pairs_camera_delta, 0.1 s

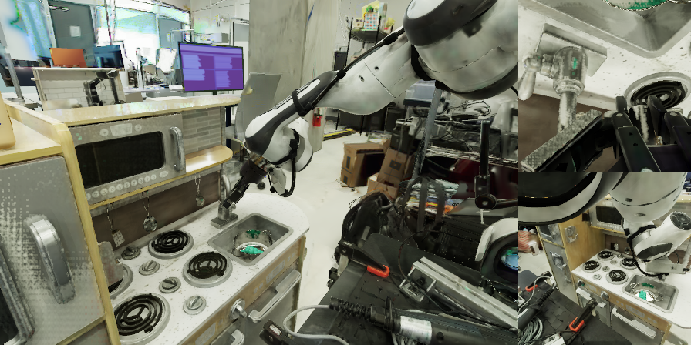R -97 95 852, -60 73 33, -12 33 -94, 22. Camera 529, 3 -93 -37

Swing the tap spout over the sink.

position x=+16 y=-5 z=+10 rotation rx=+0.9 ry=-12.3 rz=-4.4 grip=-21
